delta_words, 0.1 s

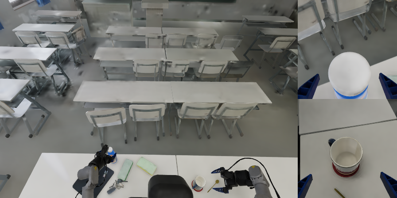R 489 1188 339, -70 71 13, 18 0 98, 100. L -289 1197 549, 28 58 76, 94 0 -35, 86. Camera 1361, 1 72 69, 100 -2 0

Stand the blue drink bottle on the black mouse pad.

R tipaway 0 open 1 L right 3 down 2 away 2 tipright 1 close 42
